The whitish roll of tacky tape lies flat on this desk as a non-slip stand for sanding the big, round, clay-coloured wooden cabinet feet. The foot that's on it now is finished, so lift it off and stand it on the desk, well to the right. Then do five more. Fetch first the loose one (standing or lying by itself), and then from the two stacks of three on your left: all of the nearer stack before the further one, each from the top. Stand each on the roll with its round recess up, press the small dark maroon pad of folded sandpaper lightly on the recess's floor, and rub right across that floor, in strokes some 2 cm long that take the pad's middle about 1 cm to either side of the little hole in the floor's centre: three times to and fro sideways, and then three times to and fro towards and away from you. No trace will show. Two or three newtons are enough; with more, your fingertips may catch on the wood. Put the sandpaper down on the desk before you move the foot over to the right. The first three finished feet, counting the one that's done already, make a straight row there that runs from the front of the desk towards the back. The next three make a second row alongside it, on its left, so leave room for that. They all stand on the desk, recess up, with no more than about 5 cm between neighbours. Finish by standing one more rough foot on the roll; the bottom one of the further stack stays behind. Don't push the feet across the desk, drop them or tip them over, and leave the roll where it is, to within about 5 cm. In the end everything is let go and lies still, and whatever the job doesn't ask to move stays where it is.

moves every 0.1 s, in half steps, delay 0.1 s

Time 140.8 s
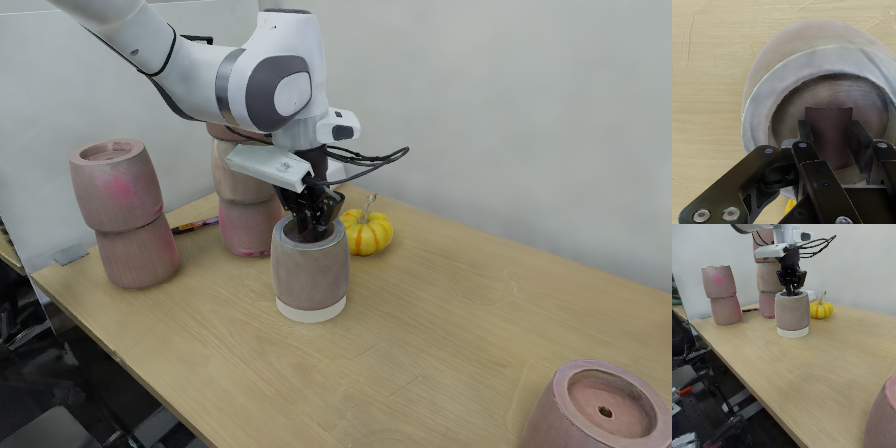C532 R488604409504600505420501560031e428487314

R511510516
R508510512
R506508509
R505508507
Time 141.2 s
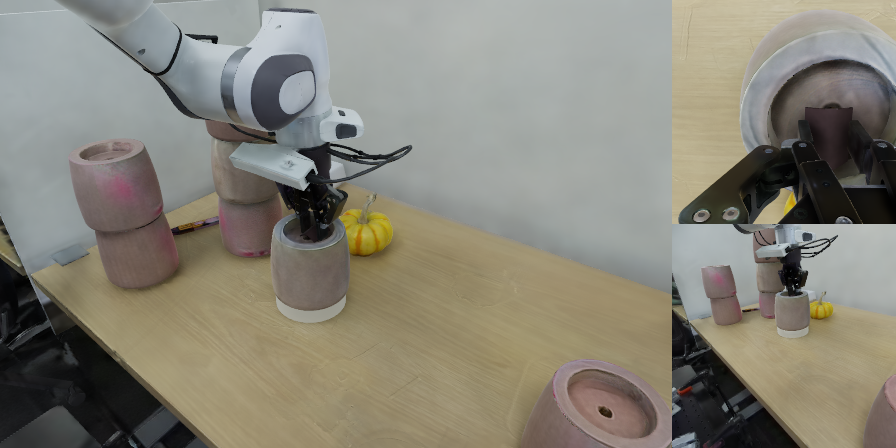C532 R489604410504600505420501560031e429488316

R500500500500500500490
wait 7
R497498495
R493494493
R492486488
R489478485
R489460485
R489442485
R500430467
R510422449498500502490
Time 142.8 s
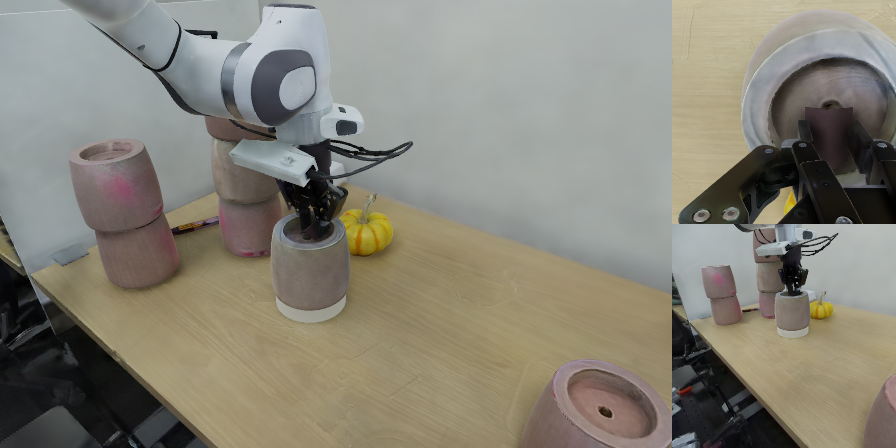C532 R489603410504600504420501560031e429488315

R521438425
R529454408
R532474400499496504490
R529490396499494504490
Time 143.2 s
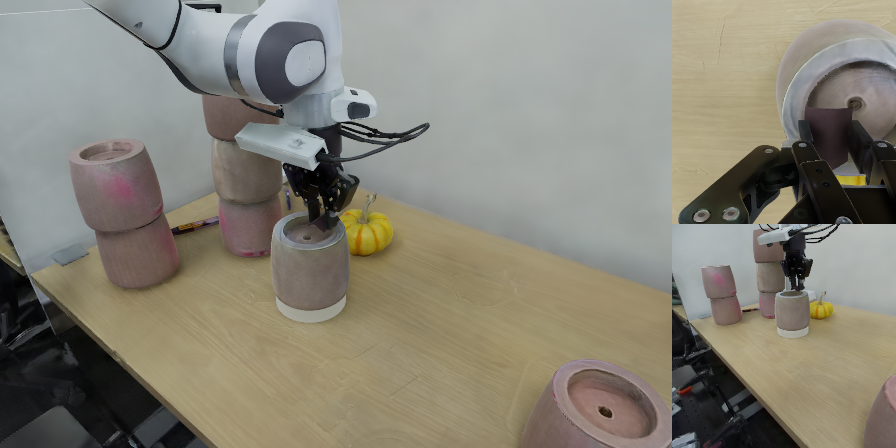C532 R494595403504600503421502562031e427486311

R525498397499494506490
R520500400499496506490
R517504403501496506490
R515506405501496506490
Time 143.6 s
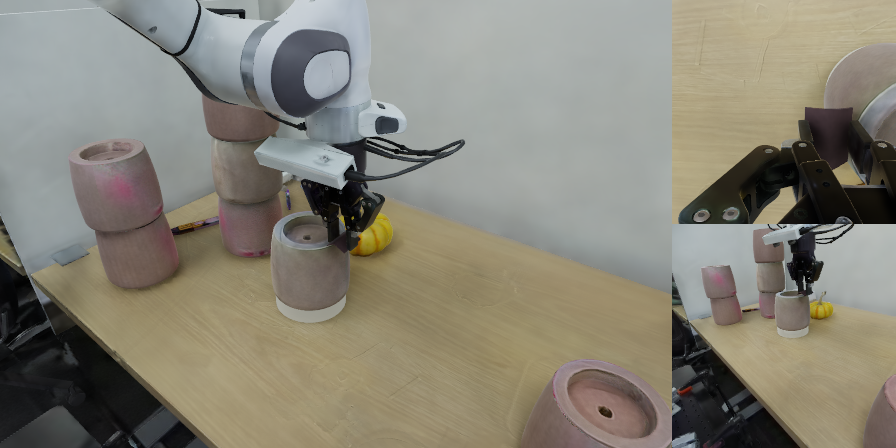C532 R502597390503600500421503562031e427485307

R512518411501494506490
R510528418503494505490
R505544432503496505490
R505556444504496503490
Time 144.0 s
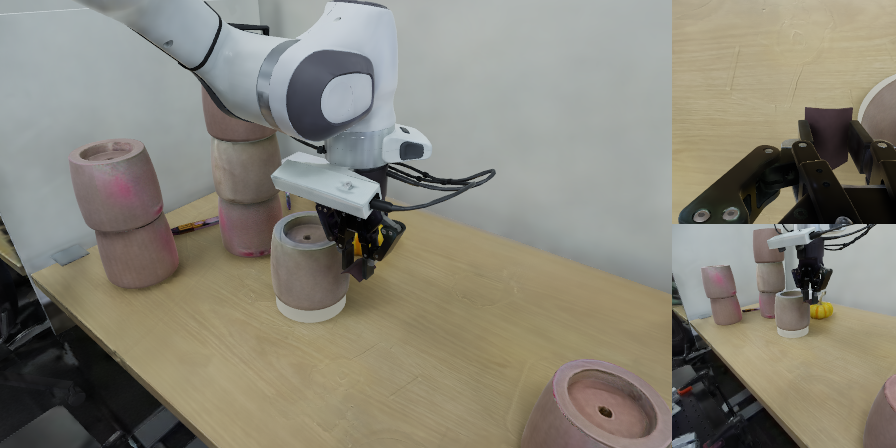C532 R507601378500600497421502561031e428485305

R500570461504496503490
R499582473504496503490
R499592485504496503490
R497596493503496505490
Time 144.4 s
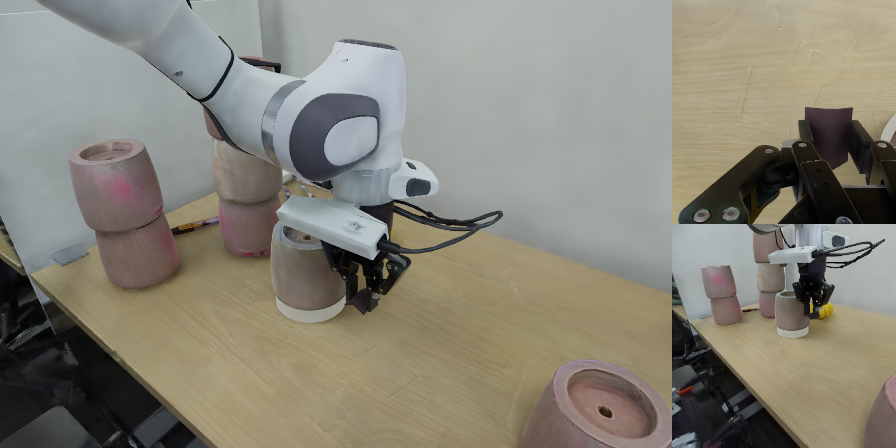C532 R508611372499600496421502561031e431486307

R498596498503496505490
R498588500503496505490
R498564502505498503490
R497550504505498503490
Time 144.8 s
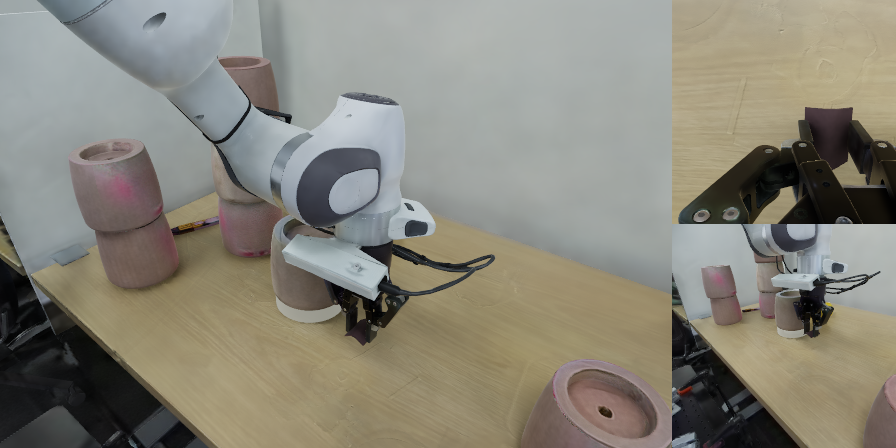C532 R508626371498600493420503560031e437489313

R497538504505498503490
R497532505507498504490
R497522505507498504490
R498520508508498502490
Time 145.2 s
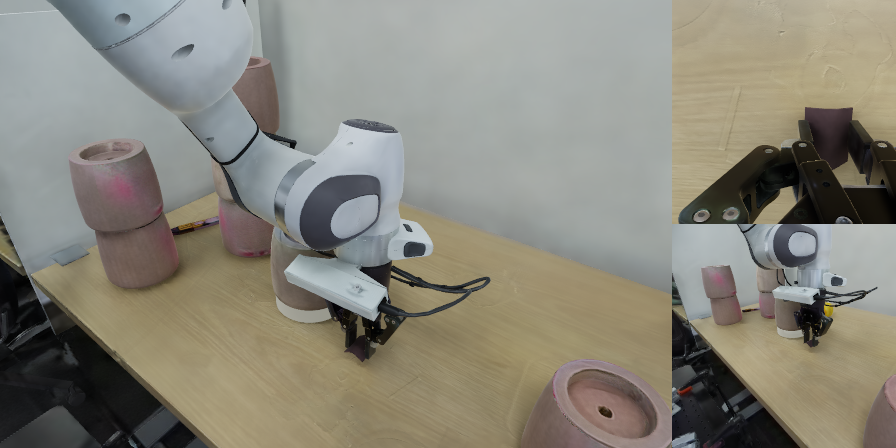C532 R508633370498600492420503560031e440491317

R498516508508500502490
R498516508508500502490
R496516507508500502490
R496512507508500502490
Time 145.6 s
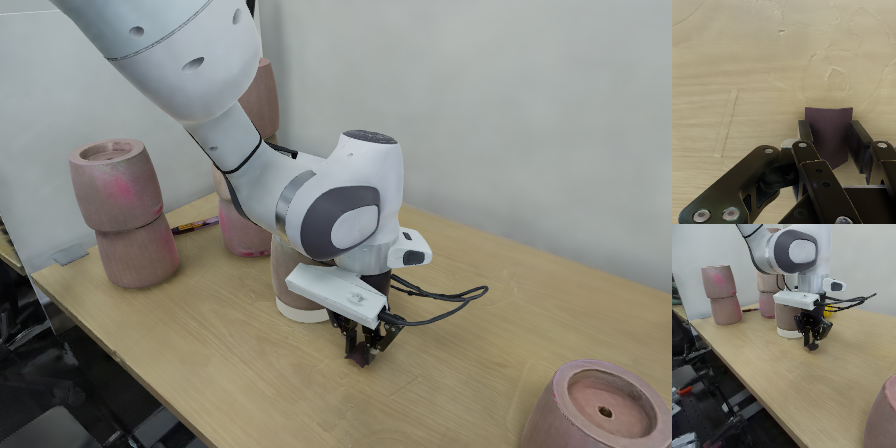C532 R508636370498600492420503559031e442493318

R496512509508500502490
R496514509507500504490
R496508509507500504490
R496504509508500502490
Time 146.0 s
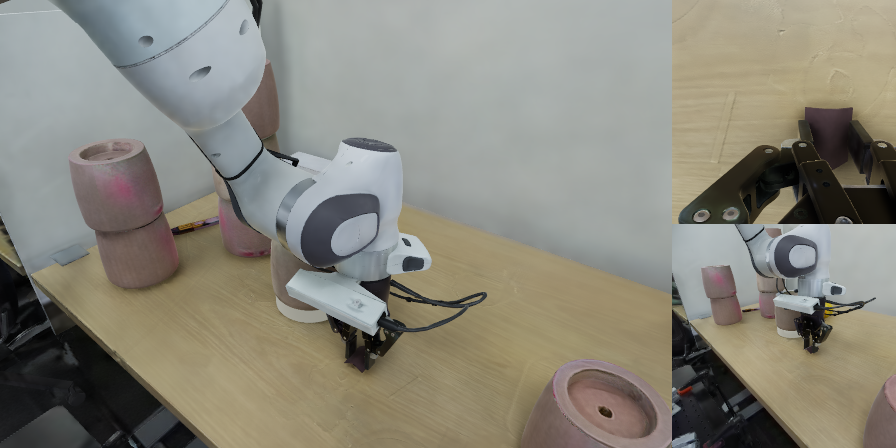C532 R508638370498600492420503560031e443493320

R498500510510500502490
R498498510510500502490
R496496509508498502490
R496496507508498502490
